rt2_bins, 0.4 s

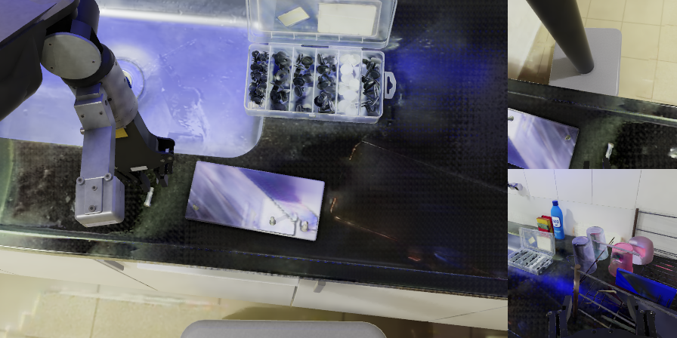R 258 -439 240, 90 33 -27, 34 -94 -1, 70. L 365 173 51, -32 -16 -93, -13 98 -13, 16. Camera 157 9 861, 27 4 -96, 2 -100 -4

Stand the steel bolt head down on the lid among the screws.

0 128 128 128 128 128 128 0 128 133 127 137 110 106 194
